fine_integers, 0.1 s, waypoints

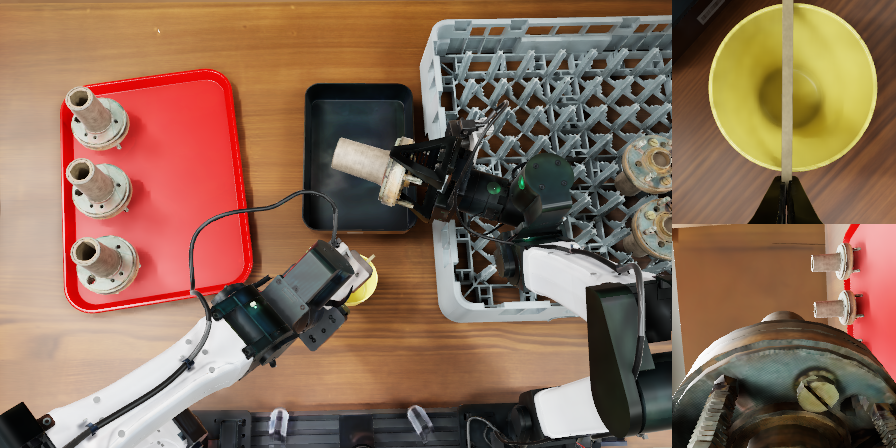R 335 -60 212, 33 94 -1, -4 0 -100, 93. L 185 41 91, 27 -30 -91, -76 -65 -1, 4. Camera 42 30 909, 30 -1 -95, -3 -100 0
33466,-6002,21170,-15622,2936,-2319,9315,18498,4054,9128,26531,-12199,5669,362

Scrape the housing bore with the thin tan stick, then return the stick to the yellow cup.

33466,-6011,21161,-15645,3001,-2254,5247,19223,4845,13151,25568,-12410,7132,0
